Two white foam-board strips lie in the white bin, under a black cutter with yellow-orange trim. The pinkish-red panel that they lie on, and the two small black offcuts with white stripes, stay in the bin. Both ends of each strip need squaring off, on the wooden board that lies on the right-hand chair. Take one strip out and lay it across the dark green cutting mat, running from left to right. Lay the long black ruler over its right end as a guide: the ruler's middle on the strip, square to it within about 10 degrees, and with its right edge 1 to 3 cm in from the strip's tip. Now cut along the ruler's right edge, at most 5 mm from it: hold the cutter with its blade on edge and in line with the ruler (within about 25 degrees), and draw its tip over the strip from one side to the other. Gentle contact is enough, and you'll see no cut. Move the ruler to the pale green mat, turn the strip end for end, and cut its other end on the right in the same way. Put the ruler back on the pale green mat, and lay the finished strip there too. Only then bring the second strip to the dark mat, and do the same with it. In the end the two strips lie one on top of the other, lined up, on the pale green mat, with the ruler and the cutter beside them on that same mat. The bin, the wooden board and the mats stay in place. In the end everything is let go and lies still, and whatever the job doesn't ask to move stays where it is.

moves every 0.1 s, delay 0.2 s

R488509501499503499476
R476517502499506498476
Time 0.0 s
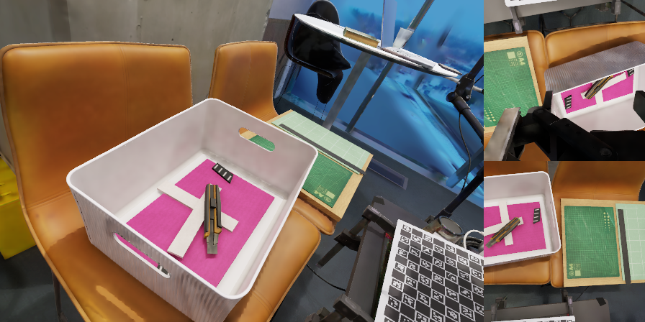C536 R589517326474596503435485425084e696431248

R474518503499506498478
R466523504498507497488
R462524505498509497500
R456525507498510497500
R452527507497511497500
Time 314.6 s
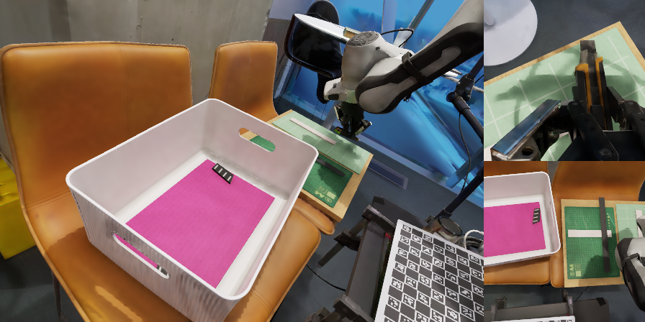C536 R625592440545586525550499413032e626465335

R460470472486487522490
R460473472486487522490
R460476472486487521490
R461479471486487521490
R460482472486486521490
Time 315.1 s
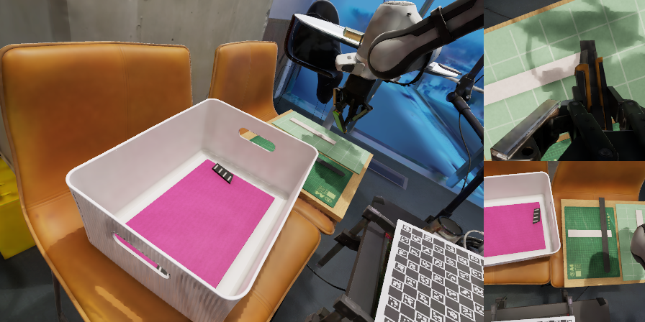C536 R609583436514598513559502419032e638456335

R460484474486486520490
R460487477486486520490
R460491479486486521490
R461498482487486521490
R463503483487486522490
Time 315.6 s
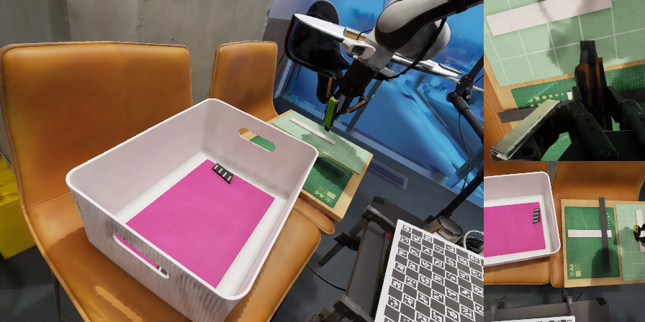C536 R595577430485599497567508426032e647455336

R473505487490489515490
R476506488491489515490
R476506487490489515490
R479504487492490512490
R481505488492490513490
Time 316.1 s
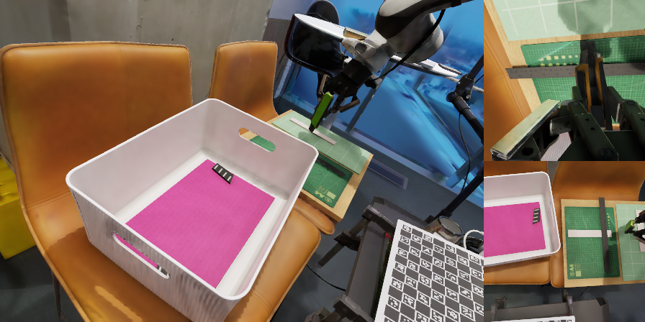C536 R585578427463591482571515431032e653463342

R482506488493490513490
R484505487494491510490
R486507488494491509490
R486507487494491509490
R487505487495492508490
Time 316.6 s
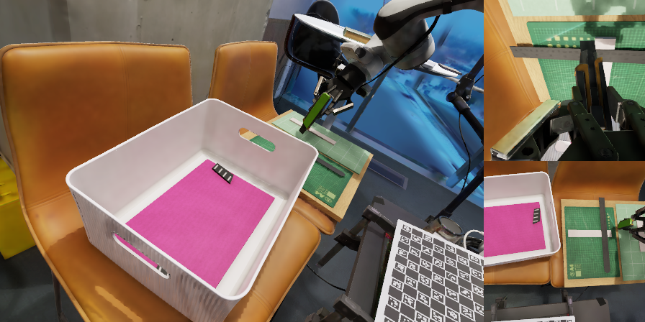C536 R581579426451583472572520434032e656471346

R489506488496492507490
R490506487496492506490
R490505487497493505490
R490505487498493503490
R491504486498494502490
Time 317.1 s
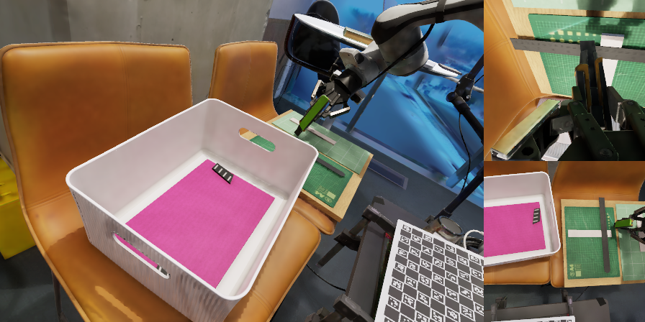C536 R579582426445577466573524435032e657478348

R492502486499494501490
R492501485499494500490
R493500485499494500490
R493500485499494500490
R493500485499494500490
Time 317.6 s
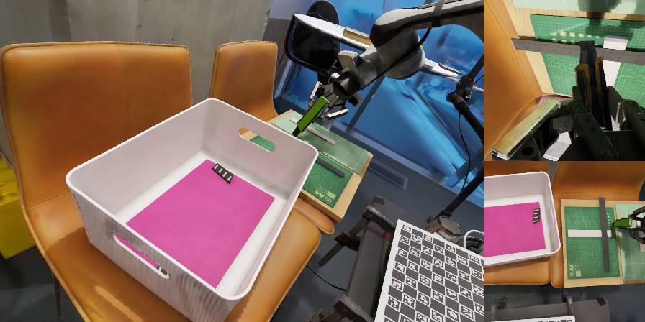C536 R578583427444575466572525435032e658481349

R494500487499495500490
R495501491500497499490
R498501494
R502501497
R504501498
